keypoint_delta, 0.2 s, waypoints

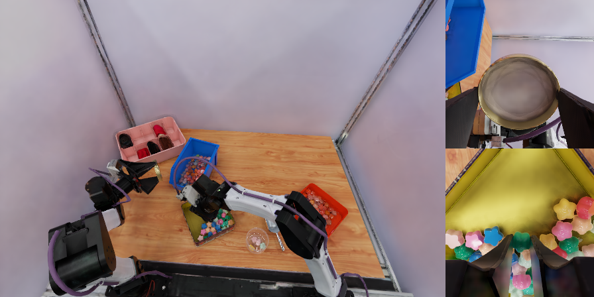R -55 815 344, -44 89 12, 31 3 95, 21. L -241 636 440, 59 1 81, -1 -100 2, 85. Camera 849, 1 75 66, 100 -2 0

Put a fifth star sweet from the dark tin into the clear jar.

R533432483500495532489493492 L500500500500512499500487500
